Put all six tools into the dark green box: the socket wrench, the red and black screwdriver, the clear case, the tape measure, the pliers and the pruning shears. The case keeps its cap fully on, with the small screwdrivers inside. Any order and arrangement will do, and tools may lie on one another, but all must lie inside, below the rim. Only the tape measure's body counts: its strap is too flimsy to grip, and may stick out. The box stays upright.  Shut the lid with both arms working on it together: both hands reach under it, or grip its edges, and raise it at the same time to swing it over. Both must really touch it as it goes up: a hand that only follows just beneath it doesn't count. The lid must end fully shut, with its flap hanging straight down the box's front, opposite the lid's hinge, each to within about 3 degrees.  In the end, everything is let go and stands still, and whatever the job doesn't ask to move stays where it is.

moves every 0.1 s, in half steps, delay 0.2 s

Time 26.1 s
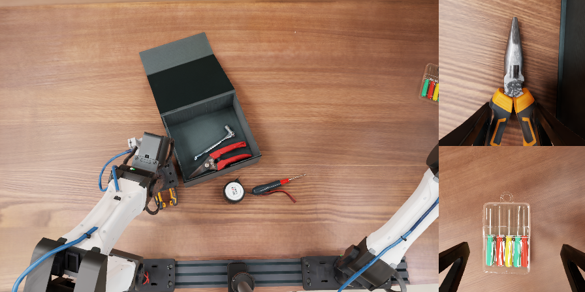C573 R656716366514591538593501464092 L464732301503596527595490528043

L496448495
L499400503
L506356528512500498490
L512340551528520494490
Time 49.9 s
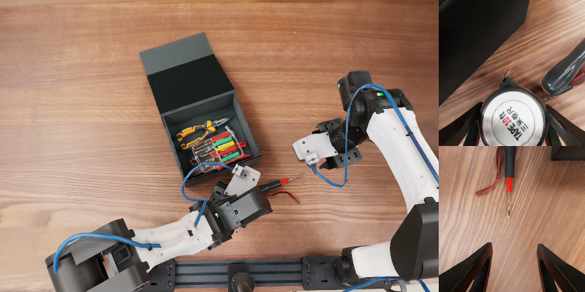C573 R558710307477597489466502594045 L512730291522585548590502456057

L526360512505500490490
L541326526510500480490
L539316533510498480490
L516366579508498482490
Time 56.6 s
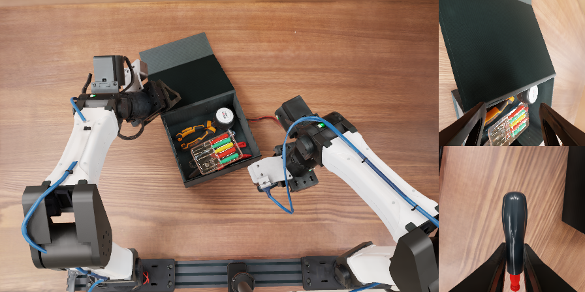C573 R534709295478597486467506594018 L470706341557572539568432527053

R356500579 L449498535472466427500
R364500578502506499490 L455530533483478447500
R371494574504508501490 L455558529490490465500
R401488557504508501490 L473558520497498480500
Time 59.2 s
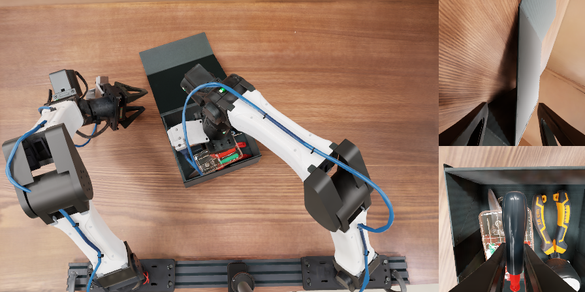C573 R493716315478597489466503594018 L454720348575549543523419553051

R504520488
R504506492
R504498492
R504496494
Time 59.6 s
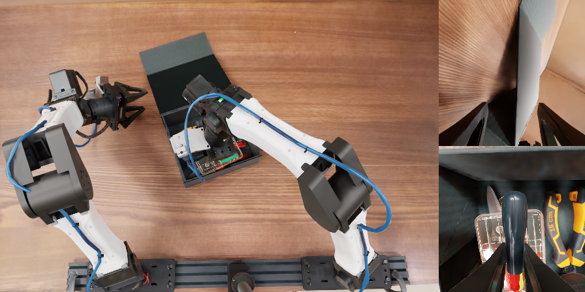C573 R494722314479597489466503594018 L454720348575549543523419553051

R504494494
R504494494
R504494494
R504494494
R504492494
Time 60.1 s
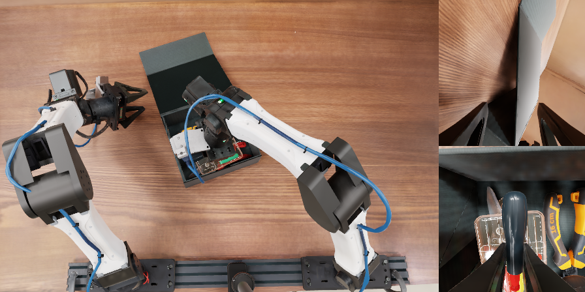C573 R494723314478597489466503594018 L454720348575549543523419553051

R501494497
R500494500
R498494501
R499494503
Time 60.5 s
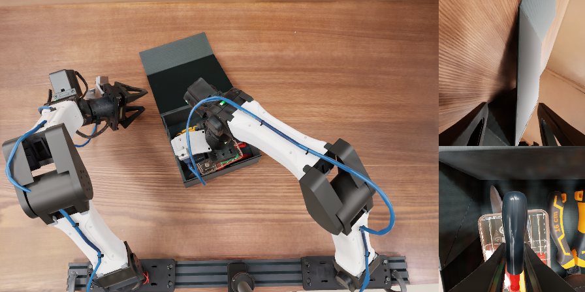C573 R494723313479597489466503594018 L454720348575549543523419553051

R499494503
R499496503
hold
hold
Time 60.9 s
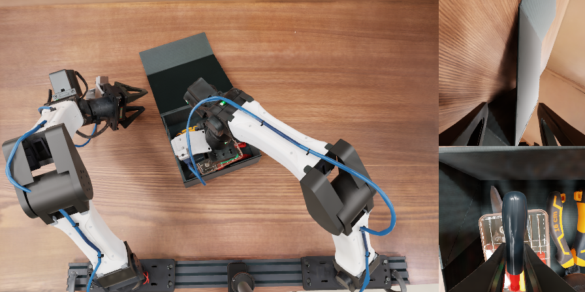C573 R494722313478597489466503594018 L454720348575549543523419553051

hold
R498498501501498502514
R498498501501498502509
R500498500501498502507
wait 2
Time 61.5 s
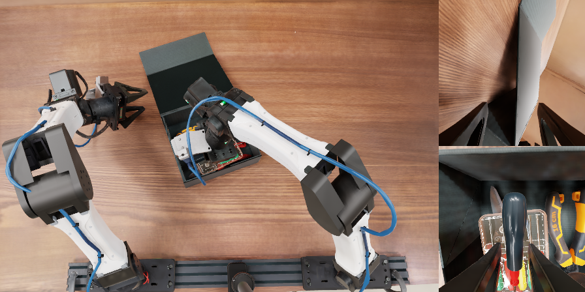C573 R494722313478597490466502594027 L454720348575549543523419553051

hold
R502504499
hold
hold
R504478501
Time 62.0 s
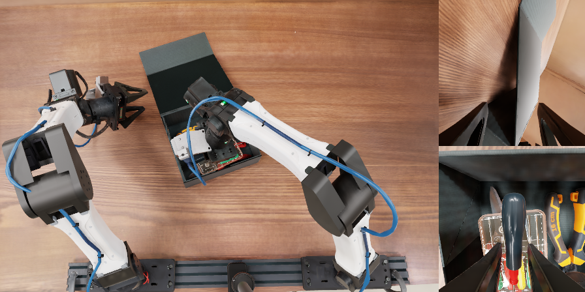C573 R494721313478597490466502594027 L454720348575549543523419553051

R510450503
R512418509
R503390520505500507500
R501386525491522512500
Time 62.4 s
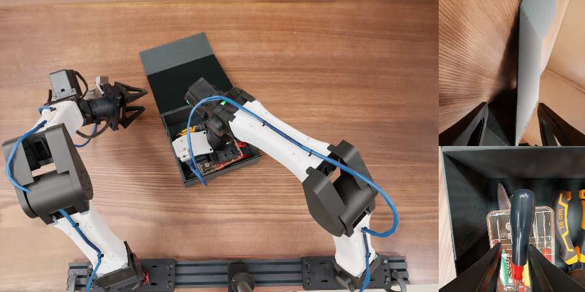C573 R496719311480597487465505594027 L454720348575550543523419553051

R501398521478542514500
R502424529462562518500
R500444536452574519500
R501468557443580518507
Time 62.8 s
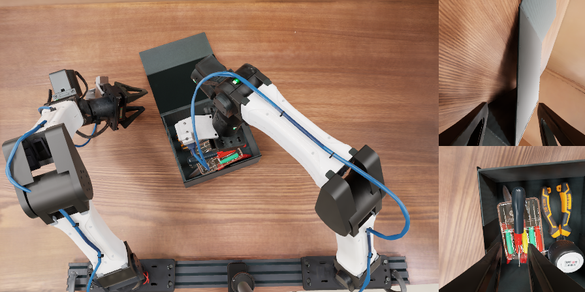C573 R498703314476596484475509596027 L454720348575550543523419553051

R502494570436582517507
R503510580431582516506
R503512580432582518500
R501506580433582520500
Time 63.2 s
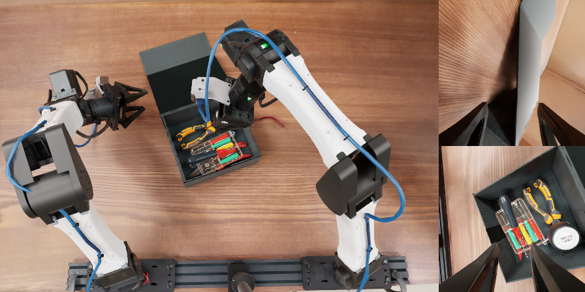C573 R502695324458588476511532594033 L454720348575550543523419553051

R500502578433582520500
R502502578430582519506
R505506579428582519506
R506508581426582520505
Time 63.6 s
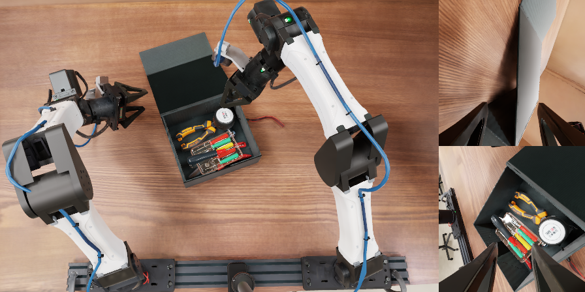C573 R505695338440575474542558570036 L454720348575550543523419553051

R506510583426582520500
R506516576425582521500
R507526568420582520500
R513546553417574517505
